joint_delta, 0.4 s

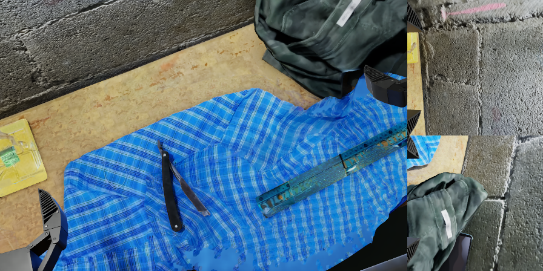R joints 25 -16 -29 -152 -7 71 38, 365 -334 210, 77 22 -60, 27 -96 -1, 94. L joints 44 11 7 -147 12 24 -3, 373 232 217, 95 -14 -27, -14 -99 2, 94. Camera 158 38 865, 27 -12 -95, -39 -92 0

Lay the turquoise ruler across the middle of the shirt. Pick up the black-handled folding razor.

R527456497522499470536472 L490592495594510376397457
